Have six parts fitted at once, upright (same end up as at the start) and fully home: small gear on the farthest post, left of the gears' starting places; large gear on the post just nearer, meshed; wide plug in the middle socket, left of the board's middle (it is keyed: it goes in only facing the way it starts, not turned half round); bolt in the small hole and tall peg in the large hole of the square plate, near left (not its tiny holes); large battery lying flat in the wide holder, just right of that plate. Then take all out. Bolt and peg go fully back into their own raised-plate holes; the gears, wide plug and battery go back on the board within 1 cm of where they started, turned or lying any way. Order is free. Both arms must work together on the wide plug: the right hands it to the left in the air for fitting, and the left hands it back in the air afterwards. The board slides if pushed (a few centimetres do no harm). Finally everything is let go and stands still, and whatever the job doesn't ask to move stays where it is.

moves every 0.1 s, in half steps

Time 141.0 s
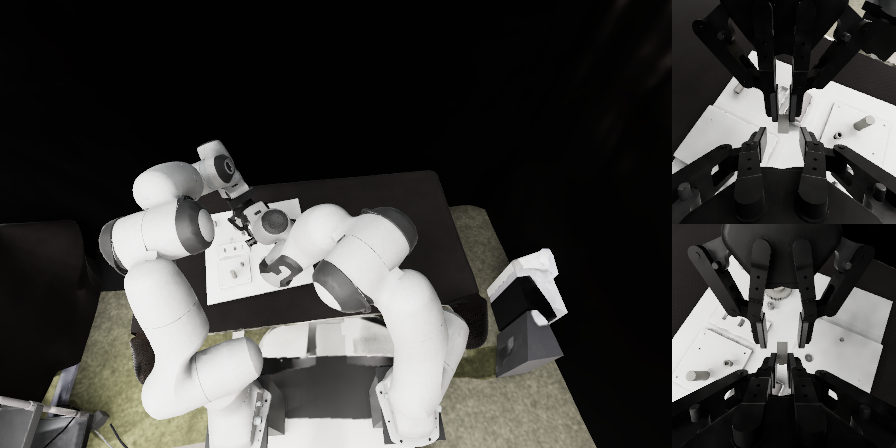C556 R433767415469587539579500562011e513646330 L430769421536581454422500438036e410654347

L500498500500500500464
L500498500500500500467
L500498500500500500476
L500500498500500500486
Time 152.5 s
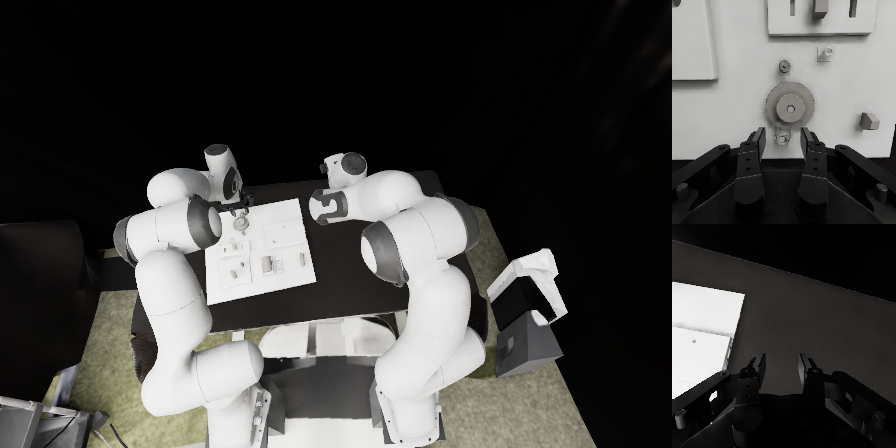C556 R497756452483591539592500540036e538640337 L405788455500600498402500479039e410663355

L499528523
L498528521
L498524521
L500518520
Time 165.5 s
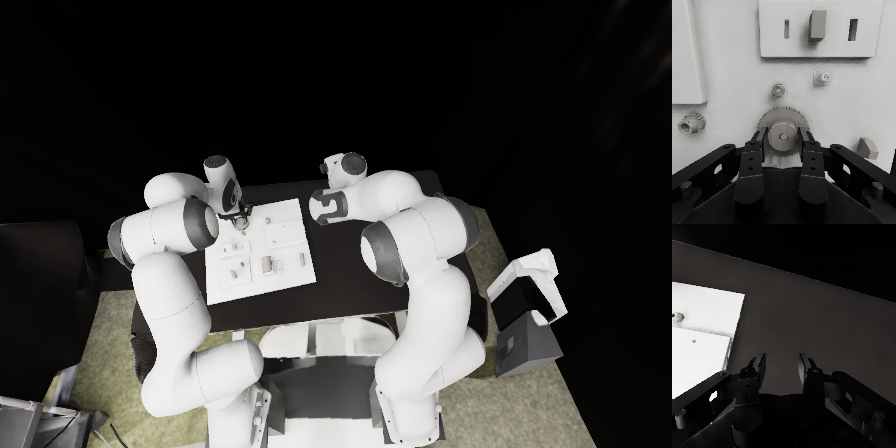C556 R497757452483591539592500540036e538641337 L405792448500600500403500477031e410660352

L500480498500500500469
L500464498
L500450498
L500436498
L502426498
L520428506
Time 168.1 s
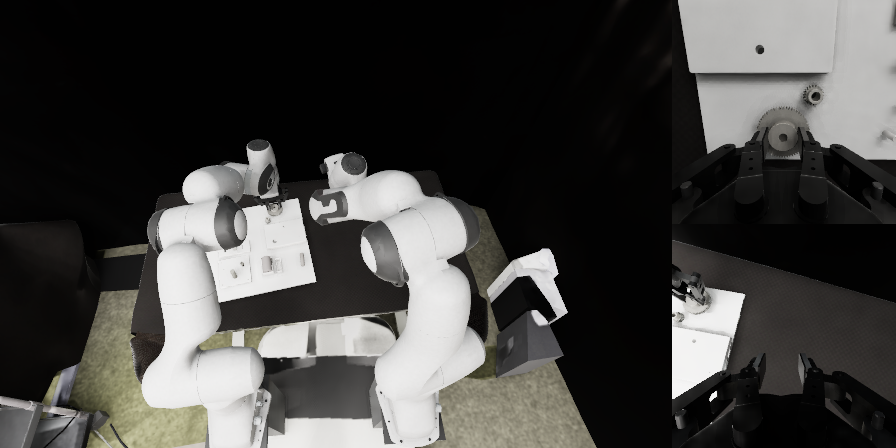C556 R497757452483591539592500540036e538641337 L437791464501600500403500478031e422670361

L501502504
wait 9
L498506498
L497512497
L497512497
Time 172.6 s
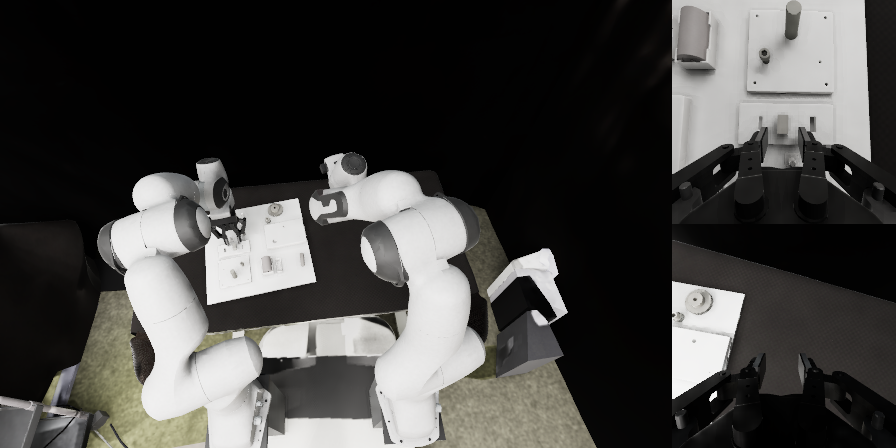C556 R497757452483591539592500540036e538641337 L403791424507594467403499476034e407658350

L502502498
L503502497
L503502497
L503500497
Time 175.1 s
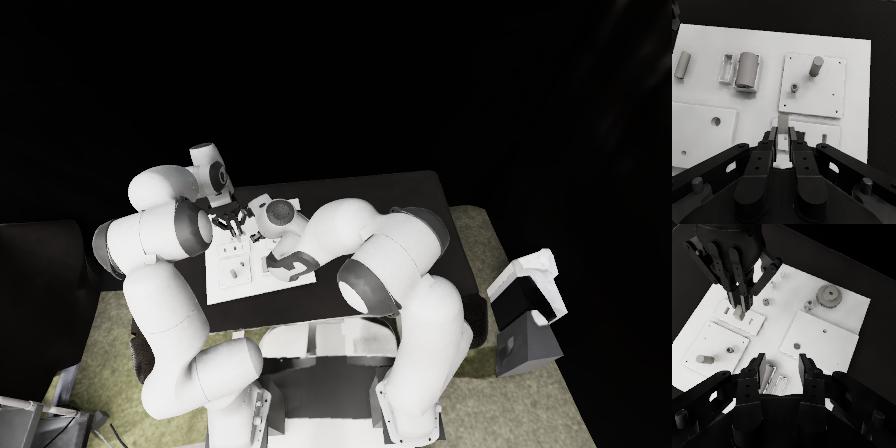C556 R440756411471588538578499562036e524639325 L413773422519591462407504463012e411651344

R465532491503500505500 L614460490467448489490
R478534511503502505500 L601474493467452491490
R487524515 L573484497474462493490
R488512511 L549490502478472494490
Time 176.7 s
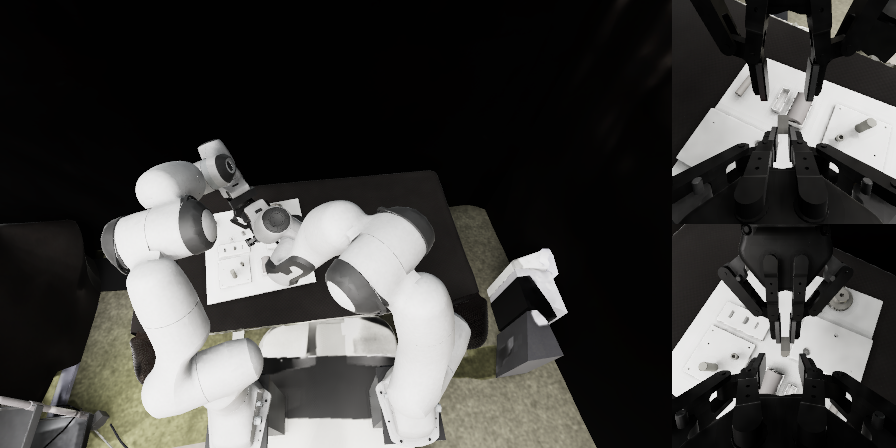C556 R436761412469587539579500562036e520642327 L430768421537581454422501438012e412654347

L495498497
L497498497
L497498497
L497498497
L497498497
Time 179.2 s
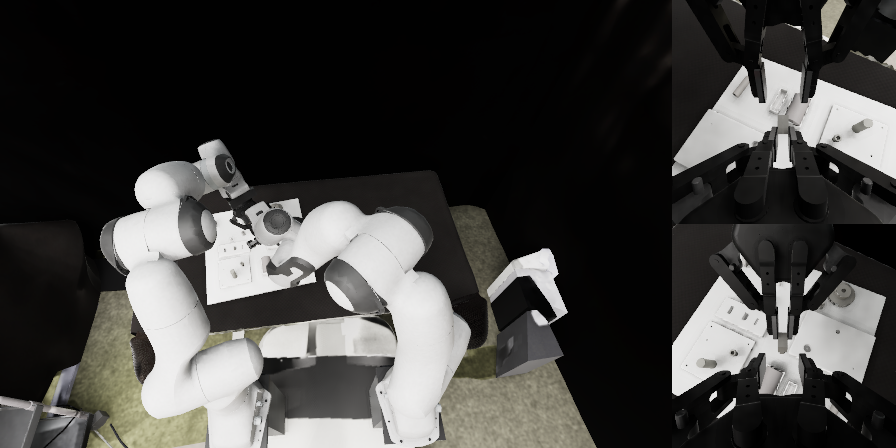C556 R436763411470587539579500562036e519643328 L430768420536581454421500439012e412653346

R481532525
R481522525
R483516524
R484512522
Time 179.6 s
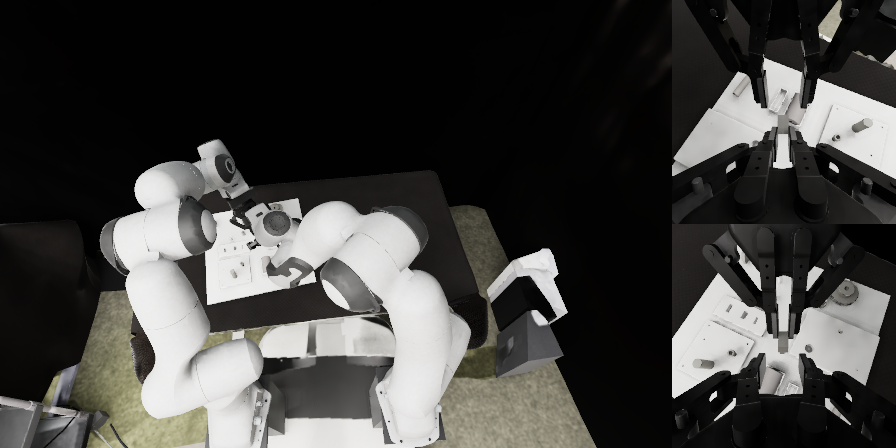C556 R436765411470587538578500562036e517644329 L430768420536581454421500438012e412653346

R486510521
R486512519
R487512517
R490510512
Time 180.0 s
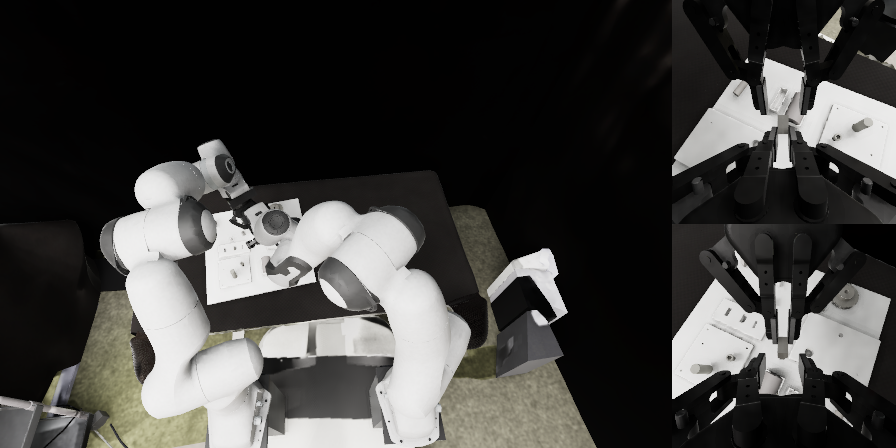C556 R434766413469587539579500562036e516645330 L430768420536582454421500438012e412653346

R493506508
R497502503
hold
R502496500
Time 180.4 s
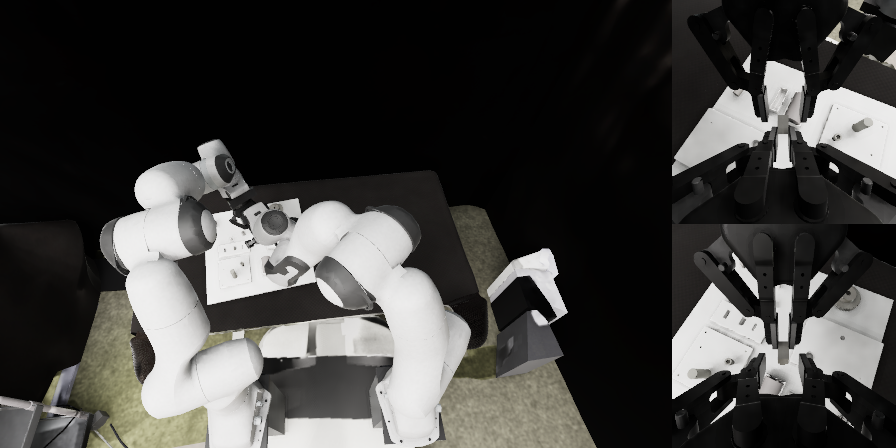C556 R433767414469587539579500562036e515646331 L430768420536582454421500438012e412653346

R503496497
R503496497
R503496497
R503496497
R503496497
R503496497
R503496497
R503496497
R503496495
R503498495
R503498495
R503500495
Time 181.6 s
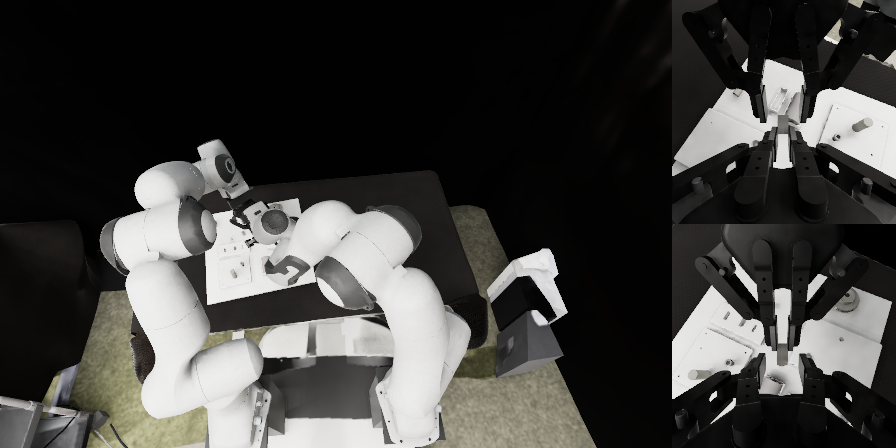C556 R433767414469586540579500562036e515646331 L430768420536582454421500439012e412653346

R503502495
R503502495
R503502495
hold
hold
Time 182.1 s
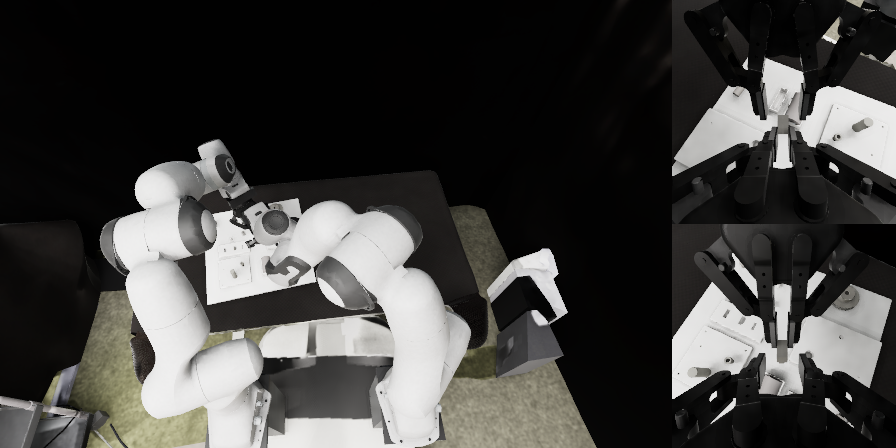C556 R434767414469587539579500562036e515646331 L430768420536582454421500439012e412653346

hold
hold
hold
R498500500498500500464
R500498500498500500464
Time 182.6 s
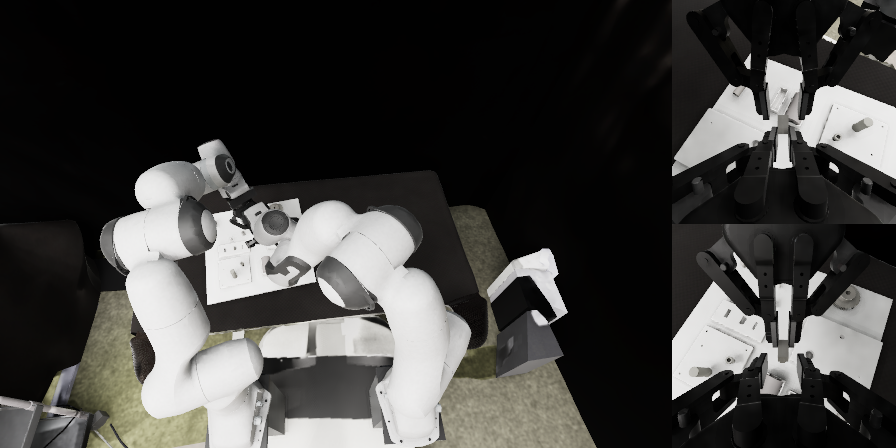C556 R434767413469587539579501562028e515646331 L430768420536582454421500439012e412653346

R500500502500500500468
R501500504500500500477
R498500502500500498487
R498500500500500498489
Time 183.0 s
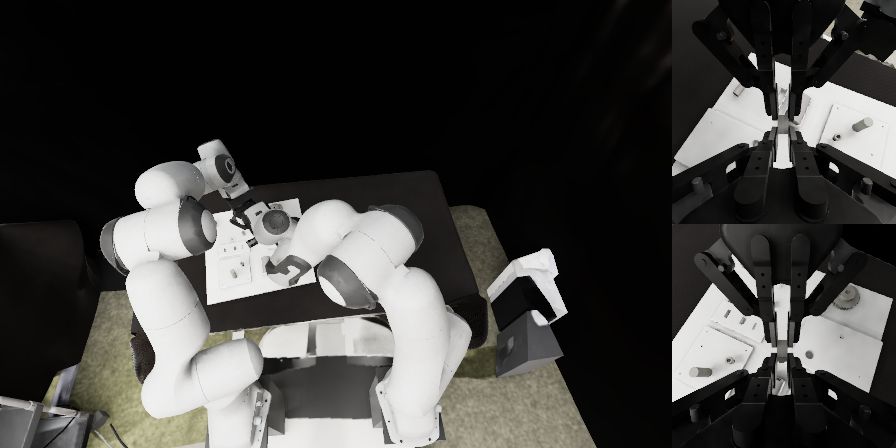C556 R434767414469587539579501561011e516646331 L430768420536582455421500439012e412653346

R498500500500500498489
R498500500500500498489
L500498502500498500524
L500498502500498500524
L500498502500498500524
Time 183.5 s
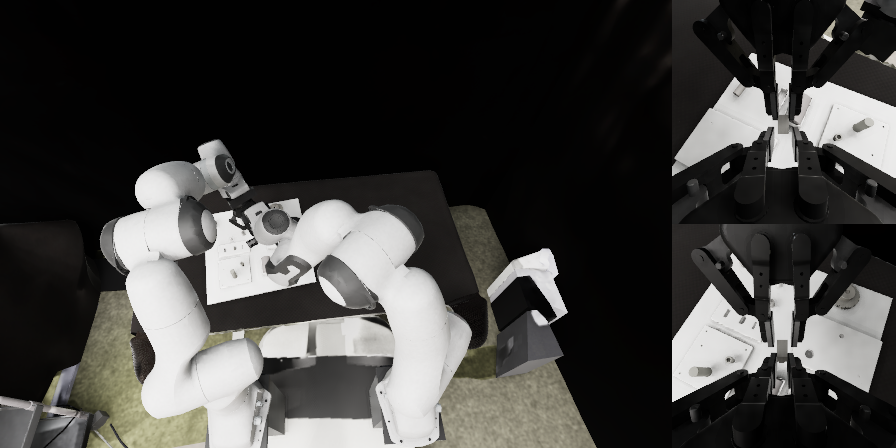C556 R434767414469587539579501561011e516645331 L430768420536582455421500438025e412653346

L498498502500500500515
L495488507500500500507
L490480512
L480458523
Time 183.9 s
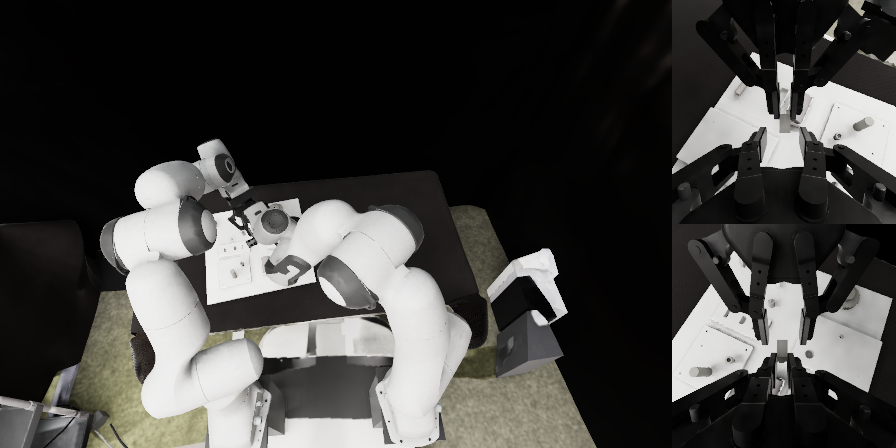C556 R434767414470587539579500561011e516645331 L430768420536582455421501438036e412653346

L470436533
R506504511502502502490 L453436502505478513500
R512504520504504501490 L441446472510458527500
R528508545509512504490 L437474425514438538506
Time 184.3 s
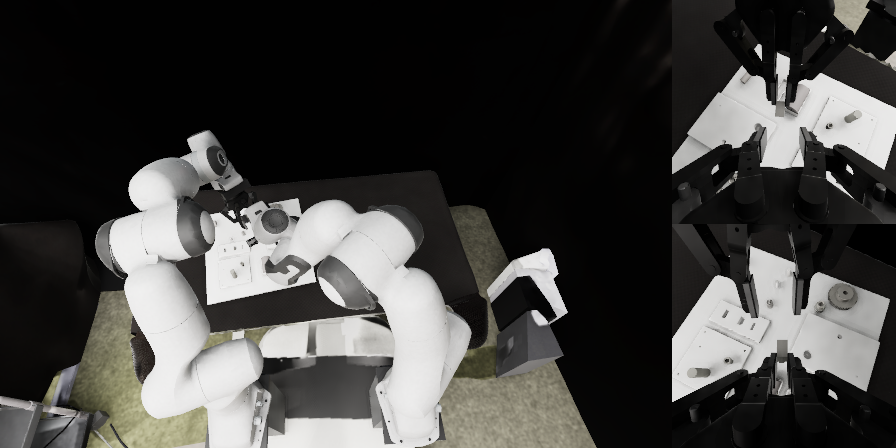C556 R435766415470587540579500561011e515646331 L423761424535586463428499430037e413649341

R539512567512518508490 L440496388518426545506
R556520599517528511490 L446516362519420549500
R567528623521534514490 L453526346521418553500
R575536640526538515490 L458540347521420553500
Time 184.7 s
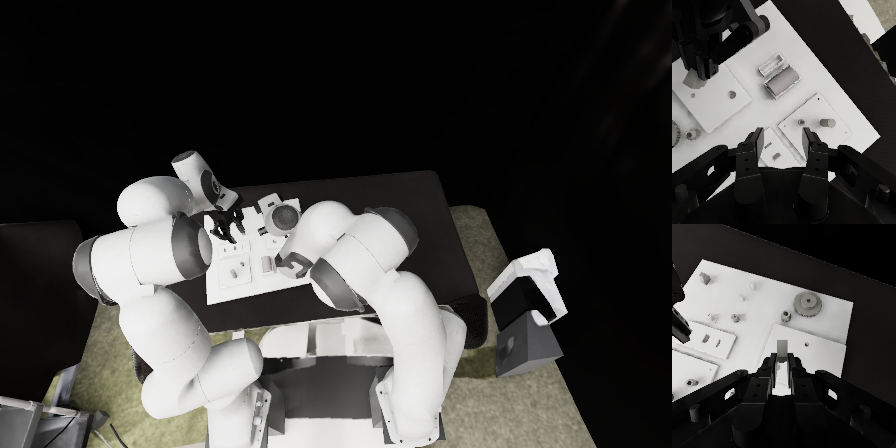C556 R445767428474583549587498549011e511648331 L414764411524596484461494408042e418637324

R573542650528540517490 L461550355521422551500
R560560637528536515490 L466562378518434545500
R546576621525532513490 L474572405514448538500
R527590588522522510490 L485570440510464527500
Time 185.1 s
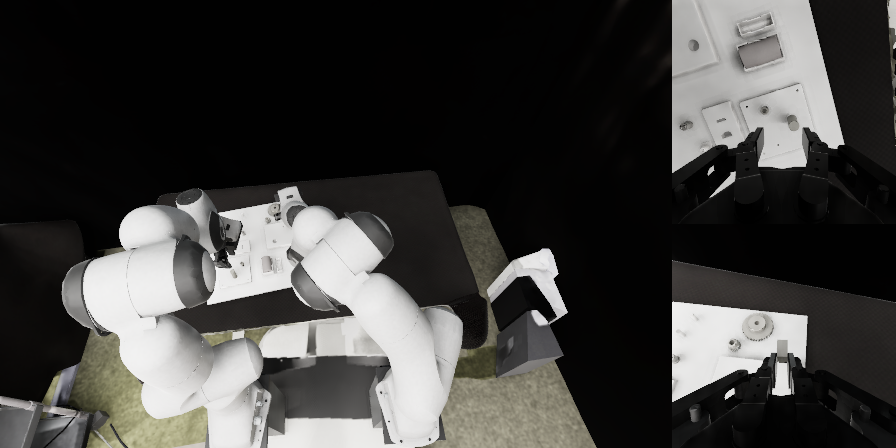C556 R457773446481576562595498532011e501658334 L408773394506600498494498400042e423632311

R512598565518516508490 L493566467508476517500
R500590541514510507490 L499550488504486511500
R494580530511506506490 L500542500501494506500
R492560522509502506490 L501536506
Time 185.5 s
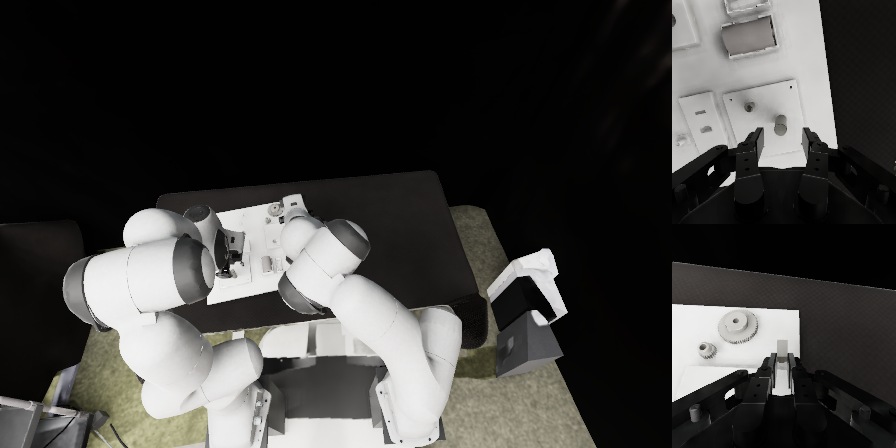C556 R458785451484574566596498526011e493671338 L408780390501600501502501400042e422633313

R494544520509502506490 L502536508
R497532515508502507490 L502536508
R499528513508500507490 L502536508
R500520510505500505490 L502534508
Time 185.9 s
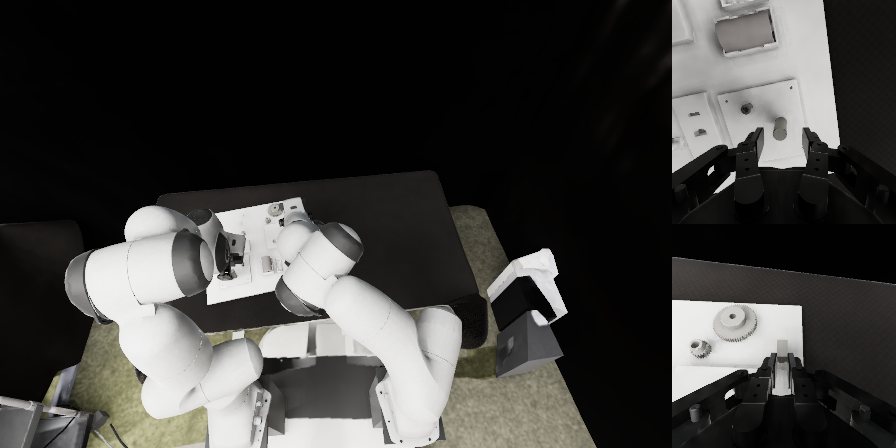C556 R458789452484573567597498526011e490675338 L408784390501600501502501400042e421634316

R500516510505500505490 L502532508
R502512510505502505490 L502524510
R502512510505502505490 L502518510
R504512509505502505490 L502512512
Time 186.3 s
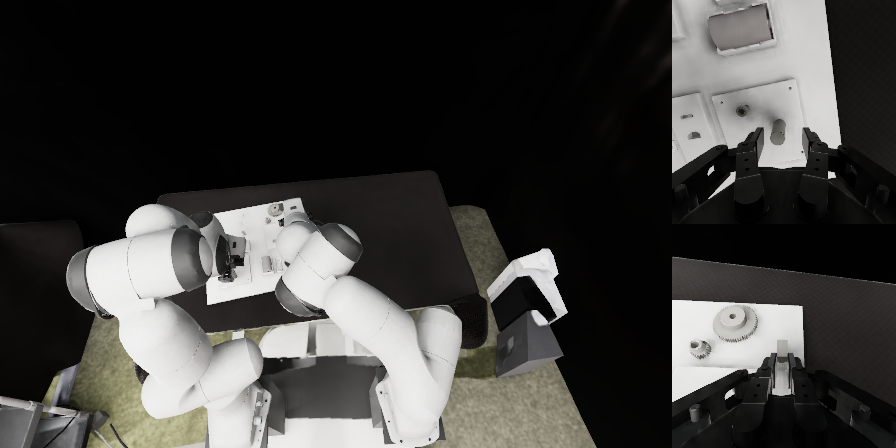C556 R458790452483572567597498526011e490676339 L408786390501600501502501400042e420635319

R504512507505500505490 L502510512
R504510507505500503490 L502508512
R503508503 L502508512
R500504502 L502508512
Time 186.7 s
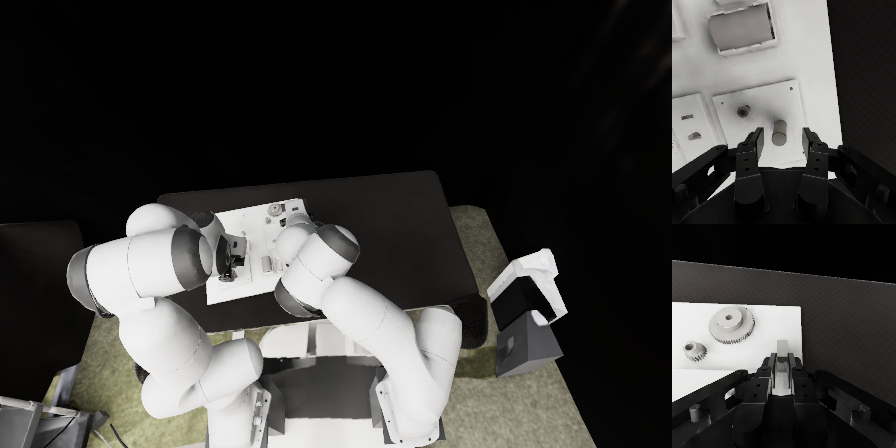C556 R458791453482571569597499526011e489678339 L408787390500600501502501400042e419635320

L502506508
L501504506
L498502502
hold
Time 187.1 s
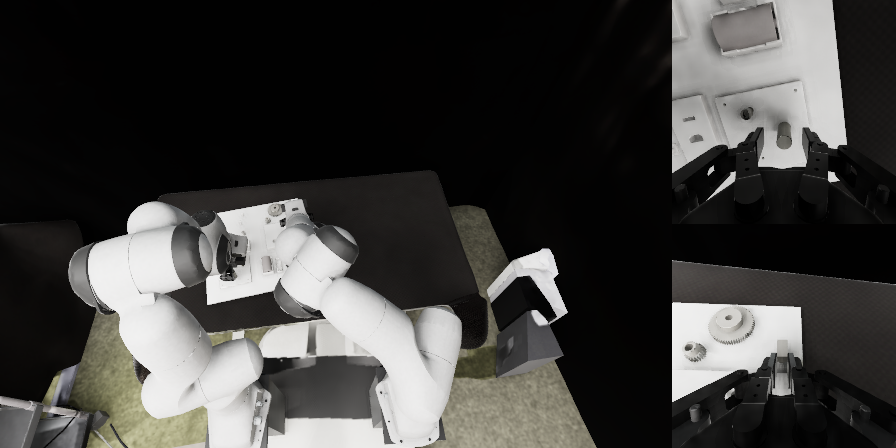C556 R458791453482570569597499526011e488679339 L408788391500600500502500400042e419636321

hold
hold
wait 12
R500504498 L500498498500500500460
R500508500 L501498496500500500460
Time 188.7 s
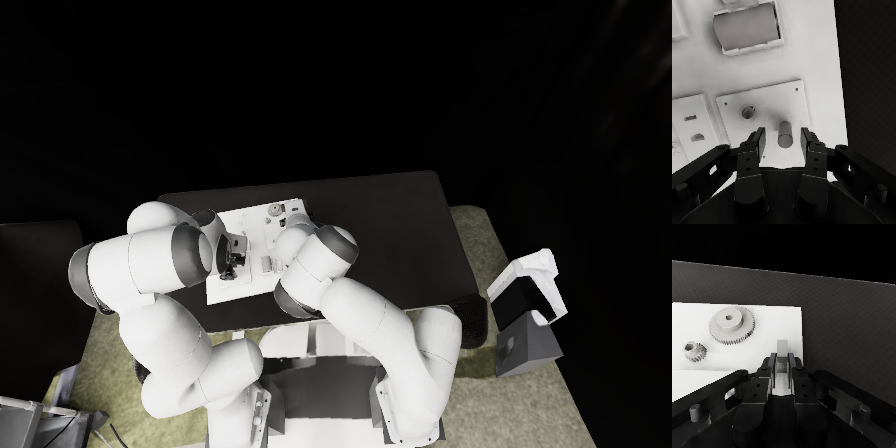C556 R458791453482570569597499526011e488679339 L408787392500600500502500400034e419636321

R502510500 L501500496500500500461
R502512500 L501500496500500500470
R502508500500500500533 L501500496500500500480
R502502498500500500533 L500500500500500500484
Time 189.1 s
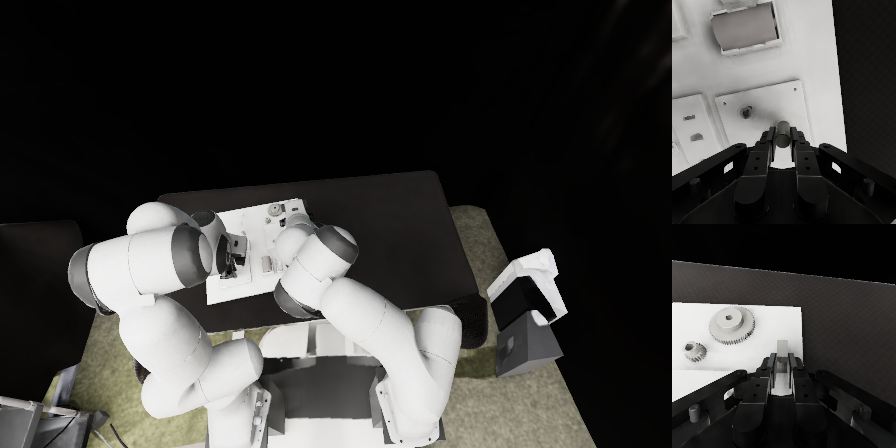C556 R458791453482570569597499526017e488679339 L408787391500600500502500400016e419636321

R502502498500500500531 L500492500500500500485
R502502498500500500522 L500484500500500500485
R504496491500500500513 L500470500
R505490487 L502458500
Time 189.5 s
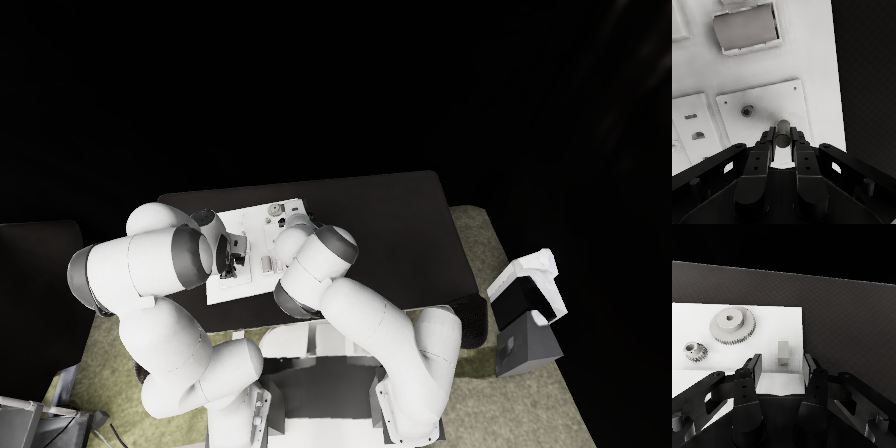C556 R458791453482570569597499526044e488679338 L408786391500600501502501400016e420635319

R509480476 L510440510
R513470465 L520428518496500499490
R523452454498500498500 L551432548489500498490
R534436446 L578442580485500499490
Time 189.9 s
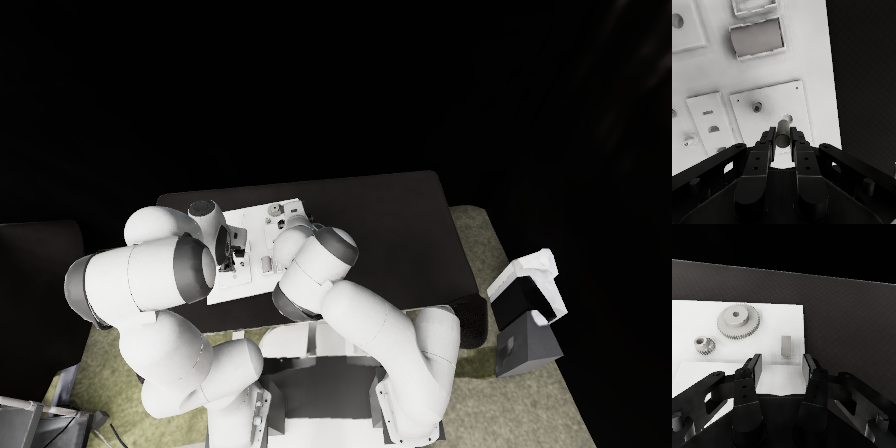C556 R458788449482571569597499526044e489675336 L410777394499600499502499400016e423633314

R566418464489496496500 L608462614481498498490
R595408484480494494500 L625484635477498499490
R629400510471490490500 L626504641473498500490
R636404526467490491500 L618522643473498500490
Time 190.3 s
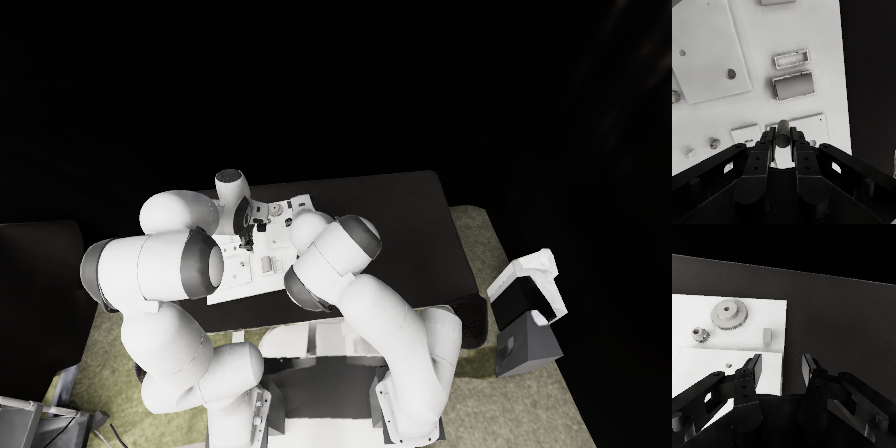C556 R466781446484576563596498527044e498663336 L424770407498600492501492400015e425635319

R615406531474488493500 L578532608477496499490
R596414529478488494500 L563544595479496498490
R576426521482488494500 L534540562485496499490
R573442515480488492500 L538540564485496499490
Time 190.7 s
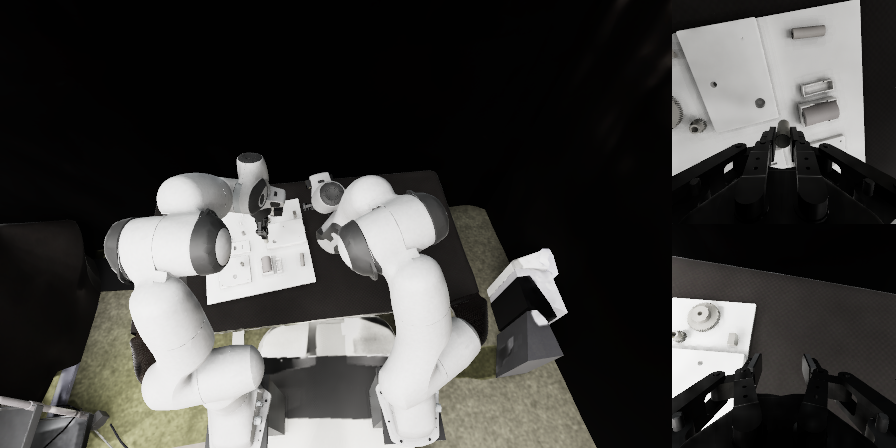C556 R484769451484585550595499531044e529648344 L436773421498599484502484401015e424642334

R564452515482488494500 L530530547487498499490
R577448525480488492500 L529538541488498501490
R589442532478488492500 L525548533490498500490
R585442535480488492500 L519550524492498500490
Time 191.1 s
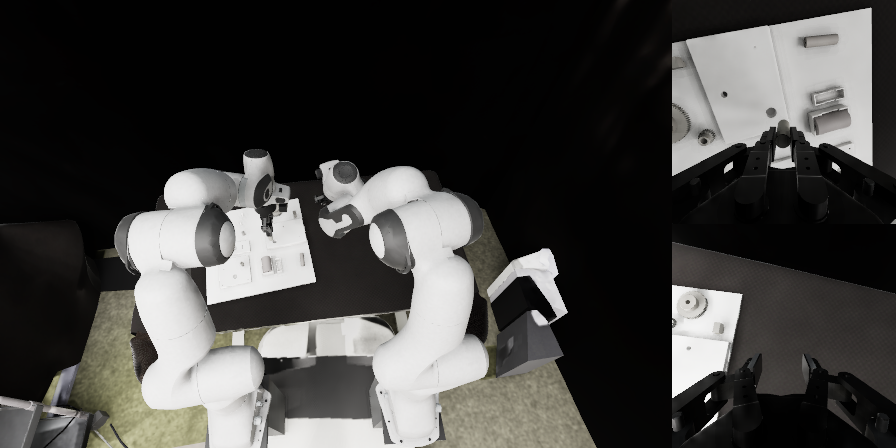C556 R495762453486591540594499535044e543644344 L439776425498598481502481402015e424646340

R578442539482490494500 L514550517492498500490
R556456531487492497500 L509542514494498501490
R536468525489494498500 L507536513
R518480517494494501500 L507526513
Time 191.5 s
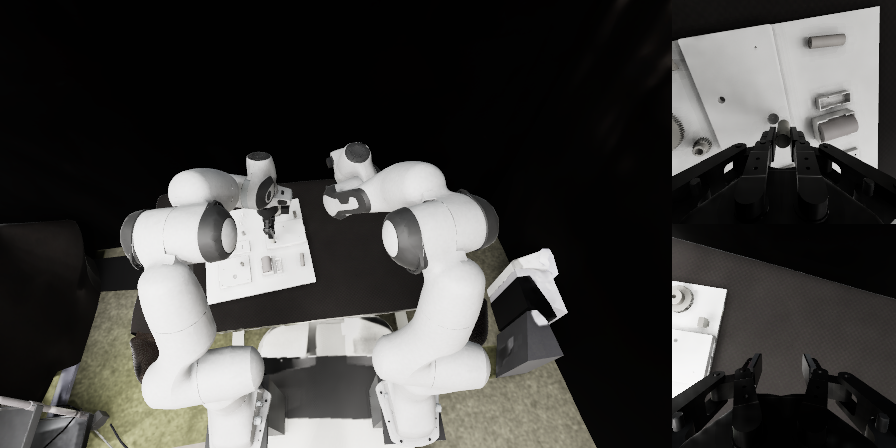C556 R503757456488594533593499538044e548642342 L439781426498598479502479402015e424649344

R509486512496496501500 L507520513
R505488513 L507516515
R507488513 L507516513
R507488515 L506514511
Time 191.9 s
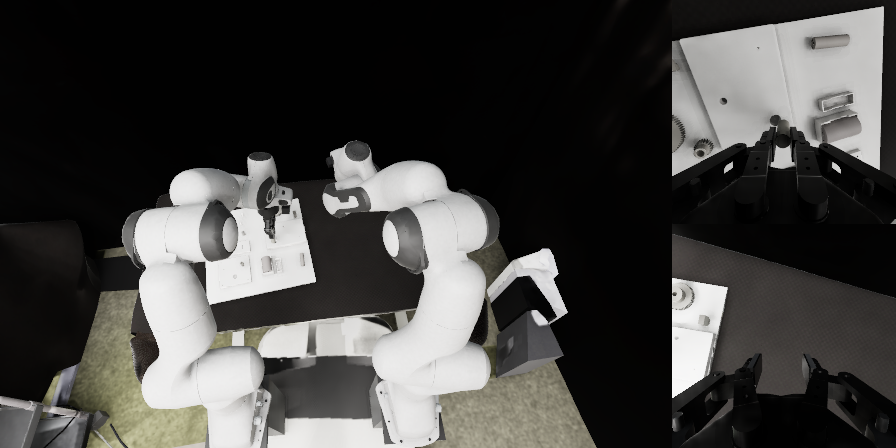C556 R503757456488594532592499538044e548642342 L440782427498598478502479402015e424650345

R507488515 L504512507
R507490515 L501508504
R506494511
R501498506
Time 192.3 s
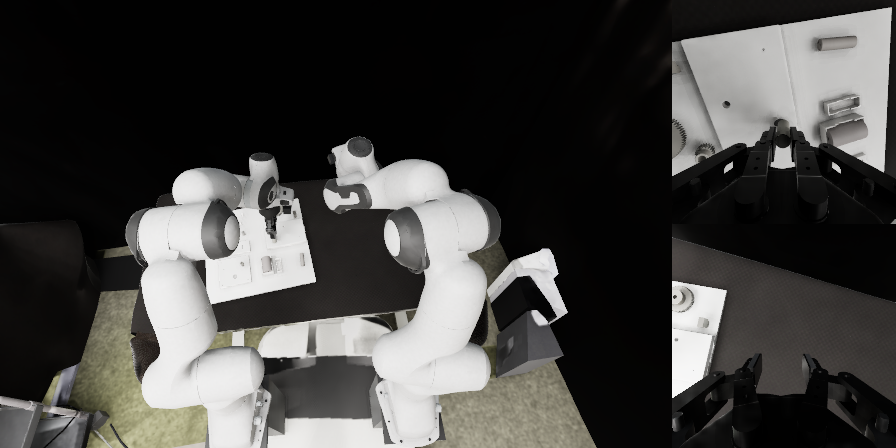C556 R505755457487594532592499539044e549642342 L440784428498598478503478402015e424652347

L500494498
R496504501 L499494496
R496506501 L499494496
R498506500 L501496494
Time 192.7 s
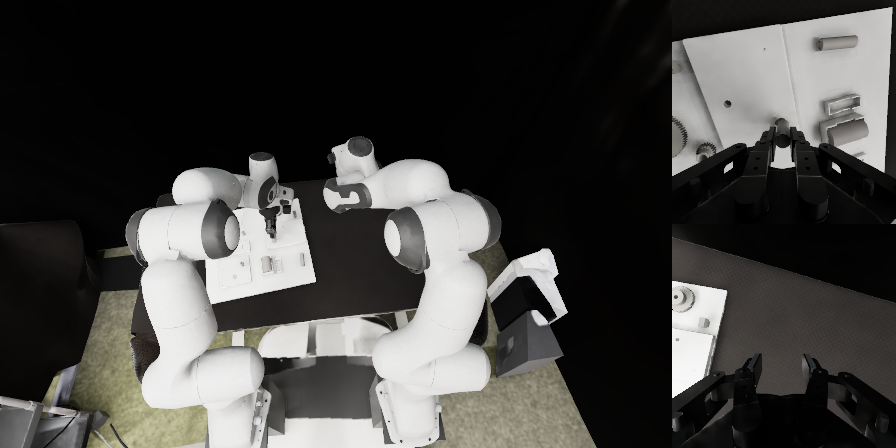C556 R504755457487594532592499539044e549642342 L440784428498598478503478402015e424652347

R500504502 L501496496
R500504502 L501496496
L499496496
L500496498
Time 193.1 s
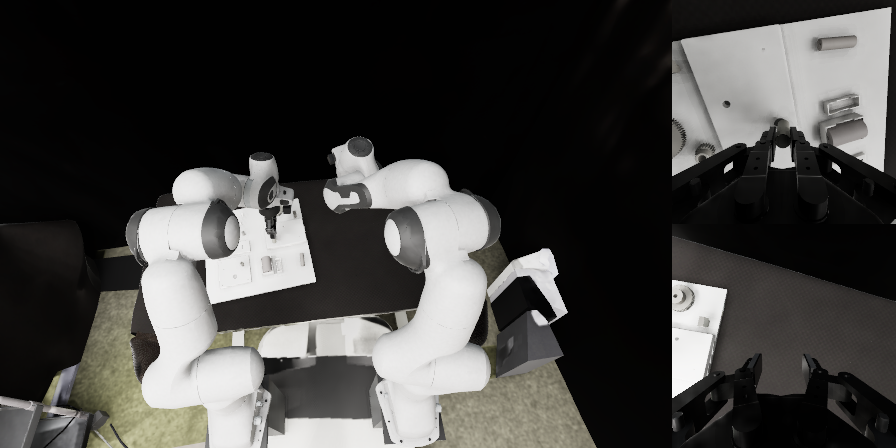C556 R504755457487594531592500539044e549643343 L440783428498597478503478403015e424652347

L500496498
L500496498
L500496498
hold
hold
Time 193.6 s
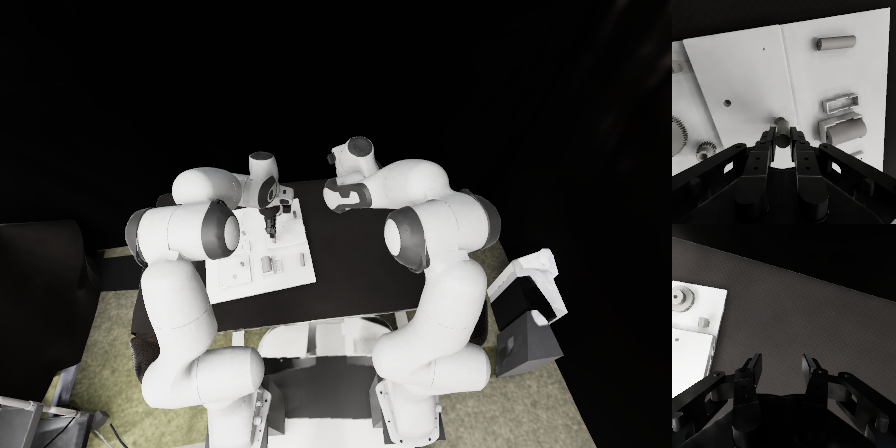C556 R504755457487594532592500539044e549643343 L440783428498597478503478403015e424651346

hold
L501502496
L501502496
L502504498
L502508498
L500510500
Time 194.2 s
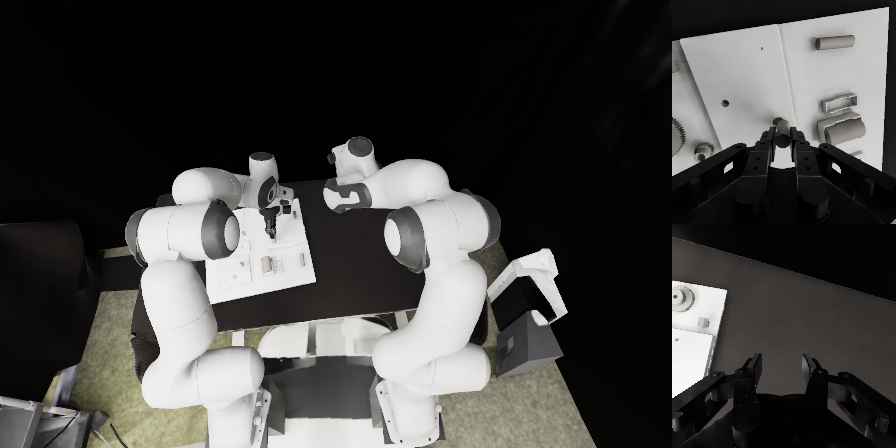C556 R504755457487594531592500539044e549643343 L440783427498597477503477403015e424651346

L500514502
L501516506
L502518508
L502522510
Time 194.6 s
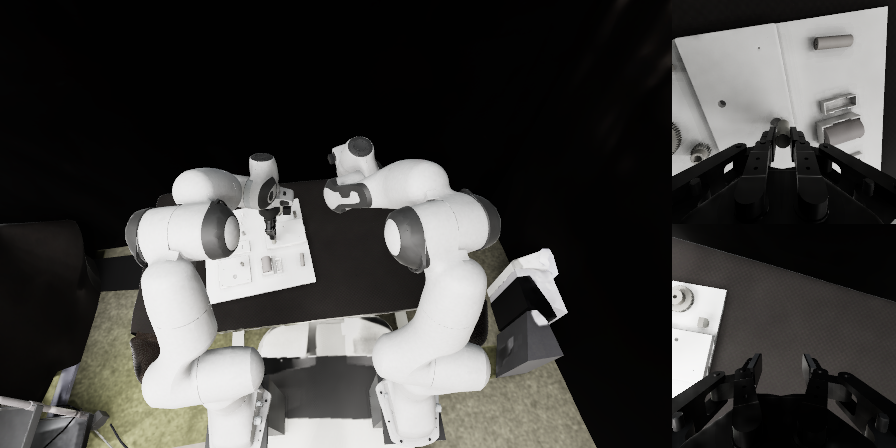C556 R505755457487594532592500539044e549643343 L440784427498597477503477403015e424651346

L502524512
L503524514
L502522518
L503520522
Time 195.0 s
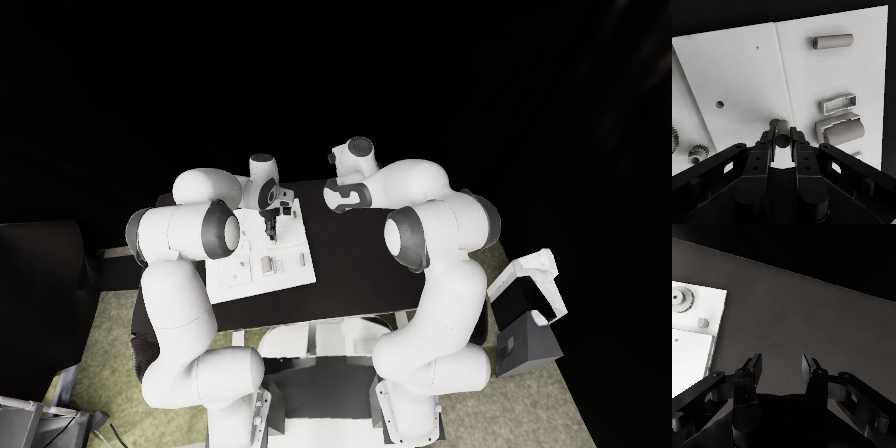C556 R504755458487594532592500539044e549643343 L440784426498597476503477403015e424652347

L503520524
L503520526
L504520528
L502520530
L503520532
L503522532
L502522530
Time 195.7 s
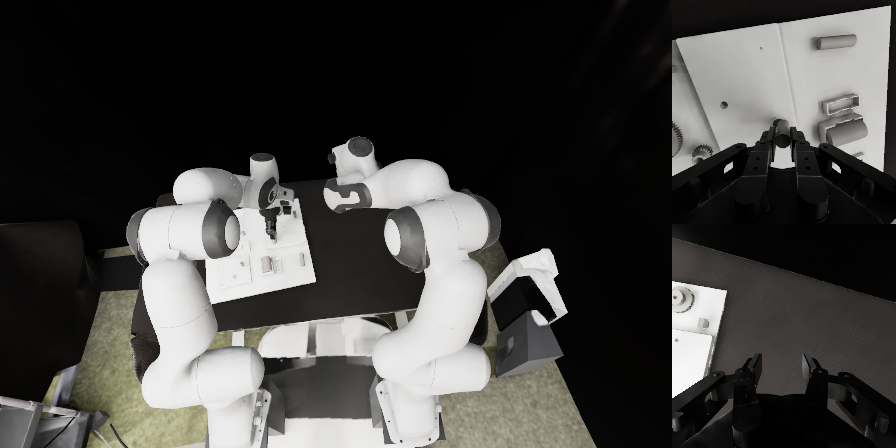C556 R504755458487594532592500539044e549643343 L440784427498597477502477403015e424652347

L503522526506500499490
L503522522506500499490
L502522518512500498490
L502522512516498497490
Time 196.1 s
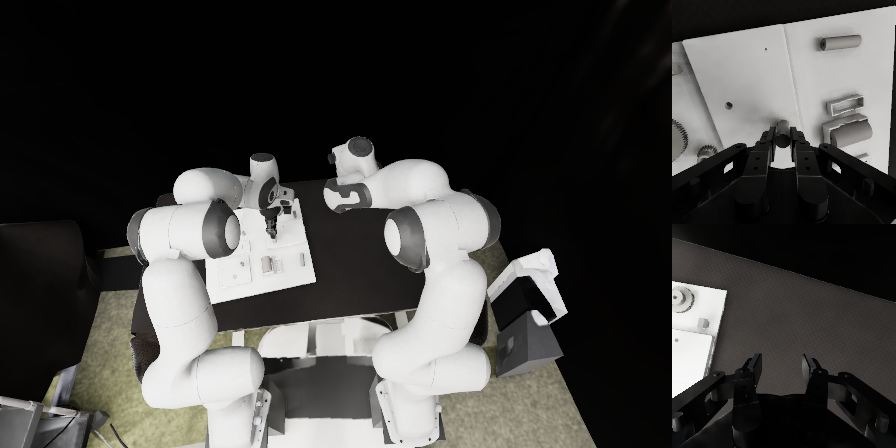C556 R504755458487594532592500539044e549643343 L441785428498598479502479402015e424652347

L501522504520498498490
L500518500526498497490
L499510496530498496490
L499508494532498495490
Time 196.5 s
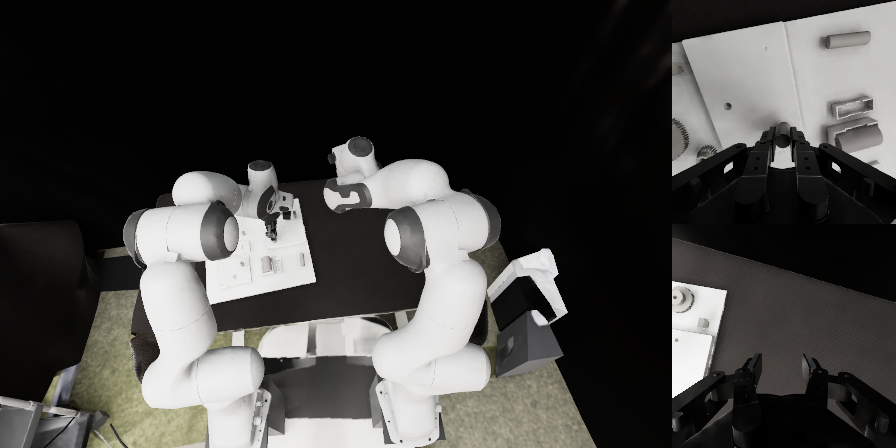C556 R504755458487594532592500539044e549643343 L440787428499599488502488401015e424650345

L499510494528498496490
L498512492522498497490
L499516494516498499490
L499522494510498500490
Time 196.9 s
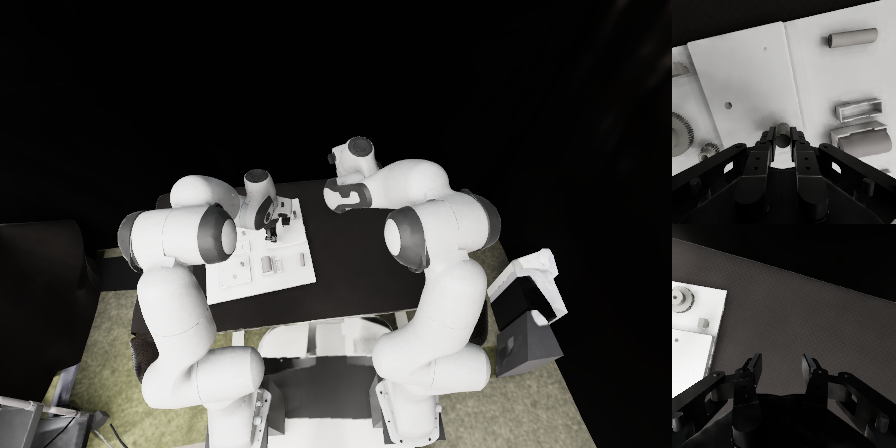C556 R504755458487594532592500539044e549643343 L440787427500600498502498400015e424648342

L499522496
L499522496
L499520496
L499520496
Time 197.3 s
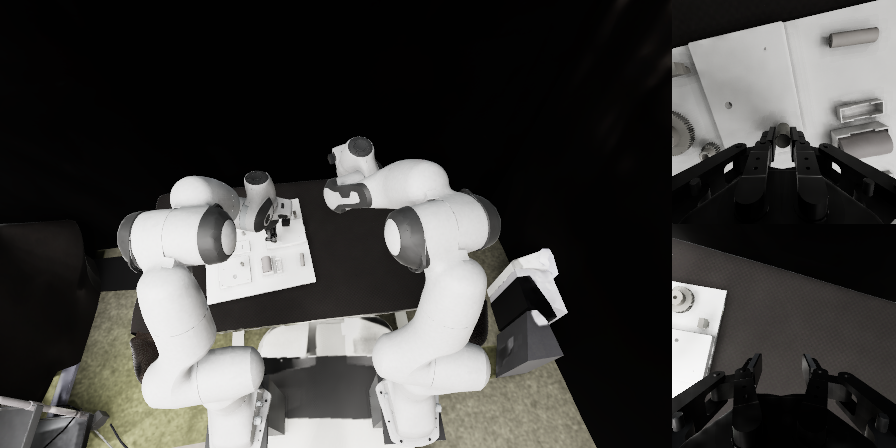C556 R504755458487594532592500539044e549643343 L440787427500600500502500400015e424647341

L499520496
L499520496
L499520496
L499520496
L500510498500500500514
L500498498500500500514
L500498498500500500514
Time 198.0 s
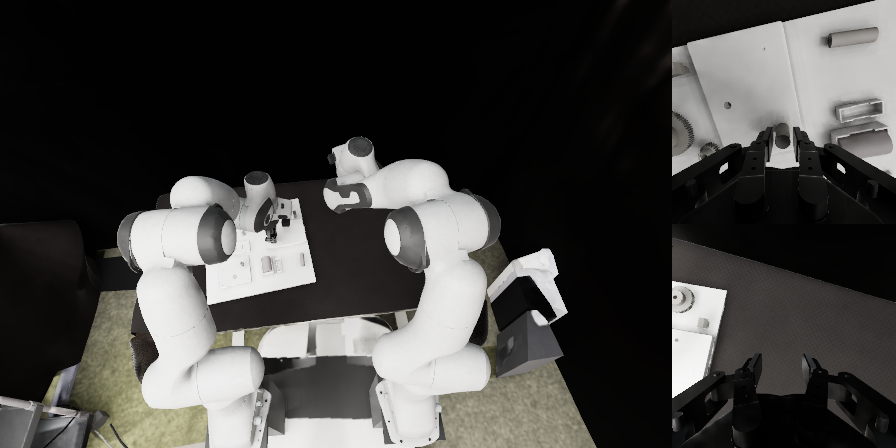C556 R504755458487594532592500539044e549643343 L440788426500600499502499400026e424647341

L500496500500500500506
L500490500
L500482500
L500472500
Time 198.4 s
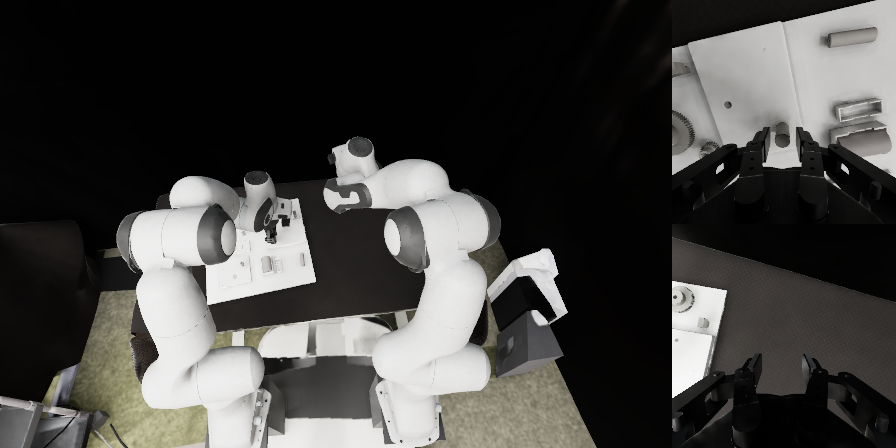C556 R504755457487594532592500539044e549643343 L440787426500600499502499400029e424647341

L500462500
L502456500
L502452498
L486454483
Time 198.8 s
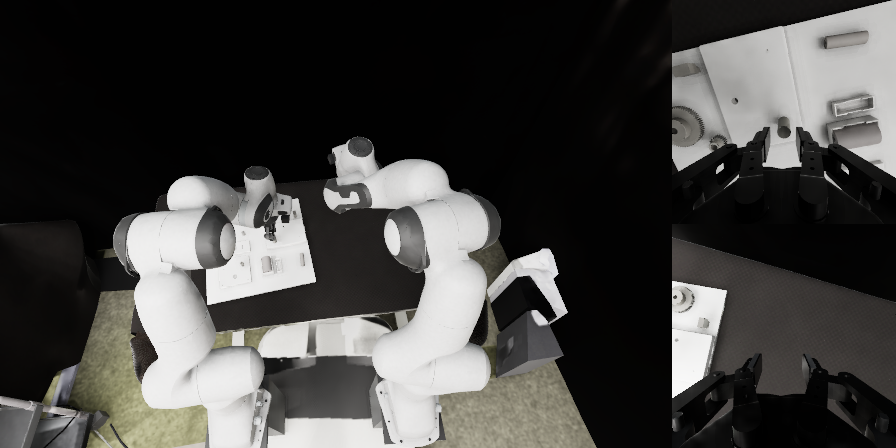C556 R504755457487594532592500539044e549643343 L440781427498600500502500400029e425644337

L469456468
L435466436499502496500
L407476409499506496500
L387486391501506496507
